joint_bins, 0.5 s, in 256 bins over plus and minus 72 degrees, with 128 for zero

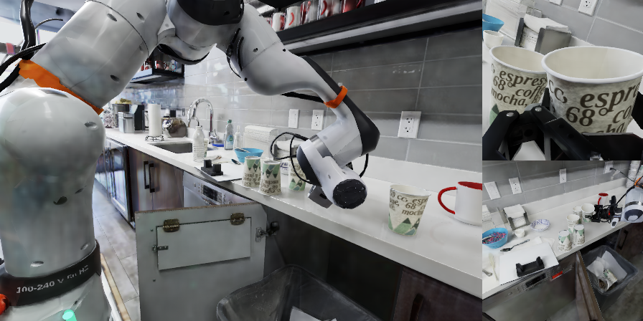R joints 11 37 -30 -113 128 98 18, 741 -13 120, 77 64 -4, 62 -72 31, 75. Camera 4 -441 297, 63 75 -21, 77 -64 3

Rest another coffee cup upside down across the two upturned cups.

142 113 118 112 125 128 40 215
